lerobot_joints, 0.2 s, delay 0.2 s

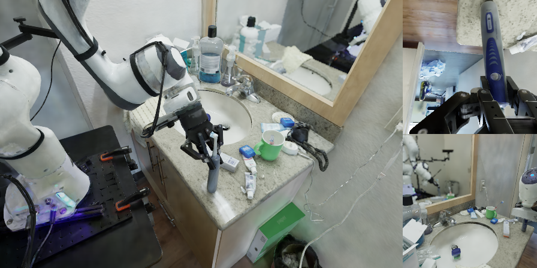R joints -18 -5 4 -154 -82 140 134, 398 -213 133, 13 -70 -70, 98 20 -2, 26. Camera 170 -516 606, 37 61 -70, 87 -50 2
{"j1.pos": -18.3, "j2.pos": -4.7, "j3.pos": 4.0, "j4.pos": -154.4, "j5.pos": -81.8, "j6.pos": 139.5, "j7.pos": 134.1, "grip.pos": 29}

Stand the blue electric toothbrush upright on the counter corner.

{"j1.pos": -18.3, "j2.pos": -4.7, "j3.pos": 3.7, "j4.pos": -154.7, "j5.pos": -82.6, "j6.pos": 140.1, "j7.pos": 135.1, "grip.pos": 0}
